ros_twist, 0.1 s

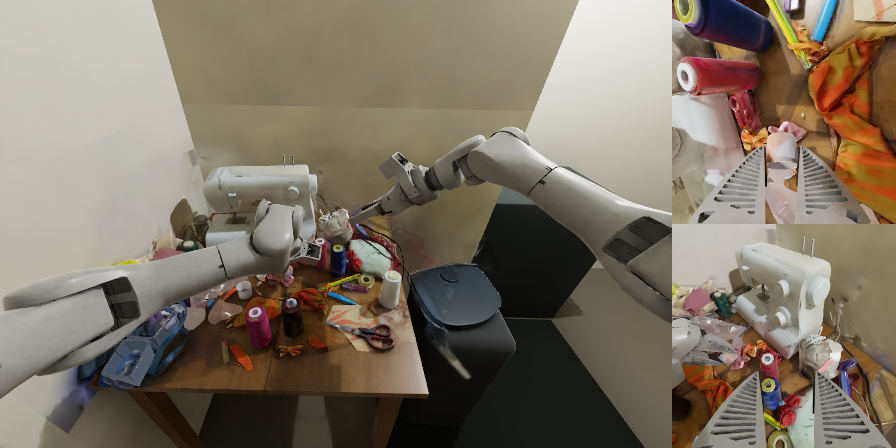R 711 -50 234, 41 61 -67, 83 -56 0, 67. L 646 176 73, 48 15 -87, -88 10 -47, 42. Base. Camera 50 23 661, 82 -1 -57, 0 -100 2

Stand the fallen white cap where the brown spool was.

right_twist: {linear: {x: 0.000, y: 0.000, z: 0.000}, angular: {x: 0.00, y: 0.00, z: 0.00}}
right_gripper: {position: 0.069}
left_twist: {linear: {x: 0.025, y: -0.031, z: 0.029}, angular: {x: 0.46, y: 0.00, z: -0.47}}
left_gripper: {position: 0.037}
cmd_vel: {linear: {x: 0.000, y: 0.000}, angular: {z: 0.00}}
